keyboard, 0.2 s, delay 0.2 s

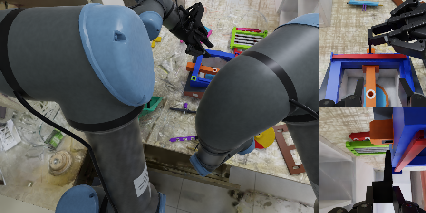R 229 726 463, 34 43 84, -93 -1 38, 23. L 101 655 507, 67 71 -22, -31 0 -95, 40. Camera 885, -12 91 40, 99 13 0

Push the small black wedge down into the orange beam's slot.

R> a1 f2 x23
